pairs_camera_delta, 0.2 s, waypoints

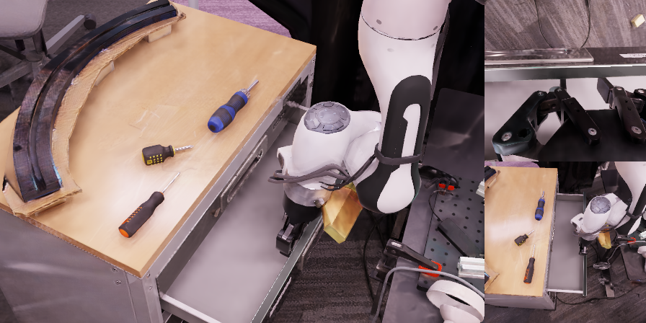R 96 159 1189, -11 67 74, -49 61 -63, 44. Camera 827, 0 -69 -72

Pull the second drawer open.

position x=+17 y=+18 z=+2 rotation rx=-0.1 ry=+2.3 rz=-2.4 grip=-1
